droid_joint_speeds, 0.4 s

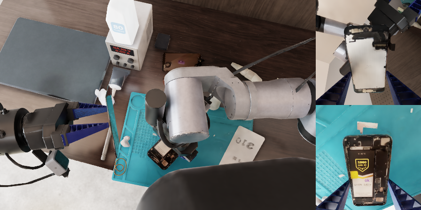R joints -72 -35 66 -110 -71 90 49, 273 -20 36, 0 0 -100, -77 -63 0, 67. L joints -10 61 -13 -101 154 70 -37, 301 116 244, 0 -100 1, 72 -1 -70, 66. Camera 131 32 777, 33 -4 -94, -11 -99 0

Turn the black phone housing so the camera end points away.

[-0.03, -0.14, 0.17, -0.29, -0.04, -0.08, -0.72, 0.42, 0.00, 0.00, 0.00, 0.00, 0.00, 0.00, 0.00, 0.41]
